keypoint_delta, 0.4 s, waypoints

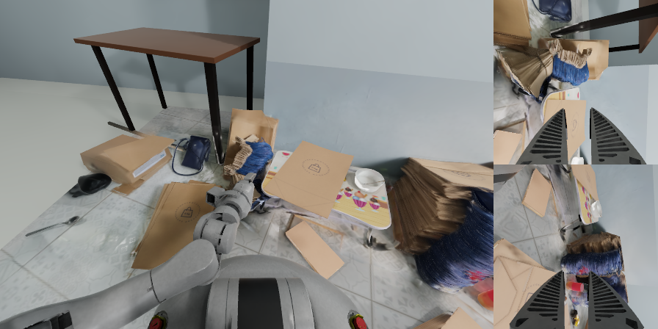R 502 585 -1, 43 49 76, 39 -86 33, 43. L 19 548 526, 28 40 87, 12 -92 38, 43. Base. Camera 975, 0 66 75, 100 0 0

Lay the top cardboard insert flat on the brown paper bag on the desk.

R500500500498504499501496502 L500500500501496502500504499 B508493522
